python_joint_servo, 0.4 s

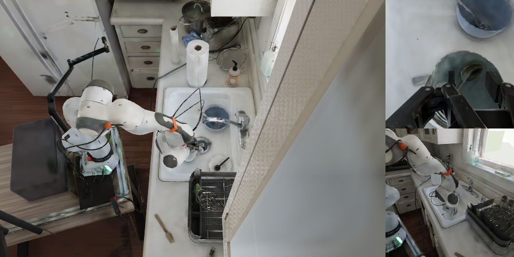R joints -67 14 45 -143 71 144 30, 488 -73 -2, 45 56 -70, 86 -49 16, 39. Camera 282 -795 1399, 15 49 -86, 96 -29 0
arm.servo_j([-1.175, 0.247, 0.780, -2.501, 1.237, 2.512, 0.515])
arm.gripper.move(0.039)

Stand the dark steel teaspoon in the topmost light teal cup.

arm.servo_j([-1.195, 0.101, 0.785, -2.532, 1.222, 2.408, 0.575])
arm.gripper.move(0.040)
